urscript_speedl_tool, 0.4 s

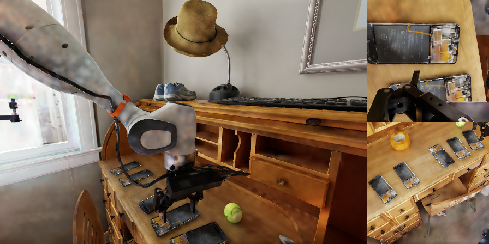R -15 370 394, -1 100 0, -92 -1 -39, 84. Camera 638, 0 19 98, 100 0 0

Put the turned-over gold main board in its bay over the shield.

speedl(in_tool([0.001, 0.000, -0.001, 0.00, 0.00, 0.00]), a=5)
rq_move(0)
